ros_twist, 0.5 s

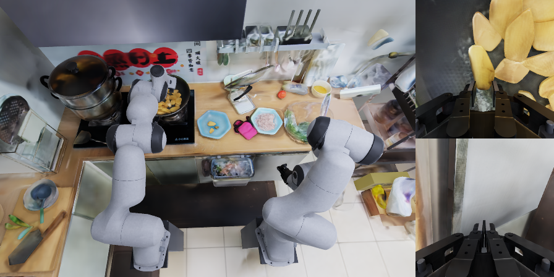R 352 -425 270, 68 17 -71, -69 -17 -70, 2. L 850 281 450, 41 12 -91, -91 16 -39, 22. Camera -85 6 1531, 47 0 -88, -3 -100 -2

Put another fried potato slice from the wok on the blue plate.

right_twist: {linear: {x: 0.000, y: 0.000, z: 0.000}, angular: {x: 0.00, y: 0.00, z: 0.00}}
right_gripper: {position: 0.000}
left_twist: {linear: {x: -0.056, y: -0.049, z: 0.119}, angular: {x: -0.02, y: 0.04, z: -0.01}}
left_gripper: {position: 0.000}
